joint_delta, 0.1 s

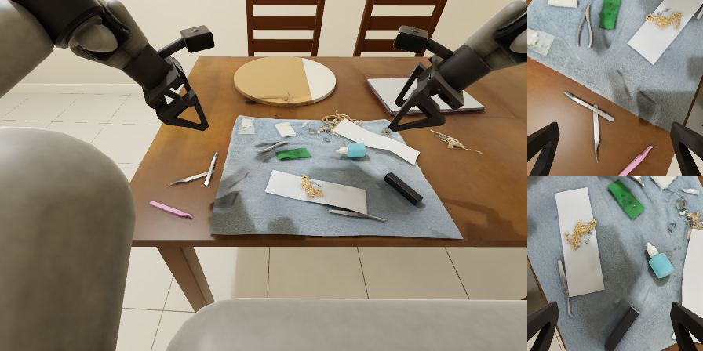R joints -27 70 1 -138 30 66 -68, 481 -189 204, 22 48 -85, 90 -43 0, 89. L joints -27 70 2 -138 30 66 -69, 482 188 203, 22 -48 -85, -91 -41 0, 89. Torso joints 480. Base. Camera 62 58 469, 69 0 -72, 1 -100 0

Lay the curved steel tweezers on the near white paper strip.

B509503500
